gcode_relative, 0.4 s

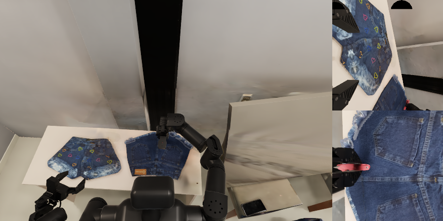R 536 -45 49, 16 -3 -99, 12 99 -1, 17. L 268 455 123, 77 -27 -57, -36 -93 -4, 108. Camera -81 -46 1304, 56 -1 -83, -1 -100 1

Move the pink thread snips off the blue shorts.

T1 G91 G1 X0.1 Y0.0 Z21.0 A0.0 B0.0 C0.0 S0.0
